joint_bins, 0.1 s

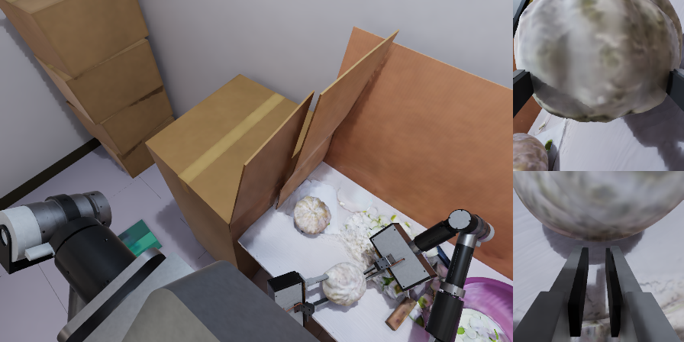R joints 145 -92 -104 -60 44 136 -114, 423 -142 67, -50 26 -83, 52 85 -5, 9. L joints -52 -99 157 -109 93 31 -4, 306 -63 76, 85 -49 -20, -45 -47 -76, 71. Camera 72 -11 882, 44 36 -83, 64 -77 0

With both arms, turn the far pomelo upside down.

128 127 128 129 128 128 128 29 129 127 129 127 126 129 146 211
